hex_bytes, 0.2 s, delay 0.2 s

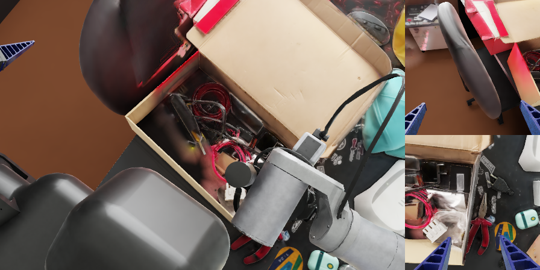R 150 1059 118, 22 96 19, 81 -7 -59, 54. L -325 949 403, 69 57 44, 56 -3 -83, 103. Camera 1291, 0 98 21, 100 0 0

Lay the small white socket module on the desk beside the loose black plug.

79A7A47DB7BD7D583D7AE800800800800800800000
